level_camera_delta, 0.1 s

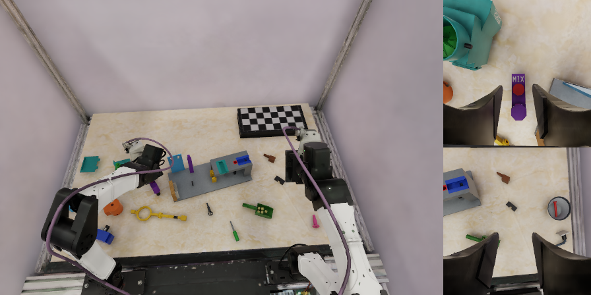R 245 734 414, 3 64 76, 100 -6 1, 53. L -295 908 487, -35 75 56, 83 -2 55, 49. Camera 983, 0 83 56, 100 0 0

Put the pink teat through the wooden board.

R521544460484501495499 L500500500500500500501
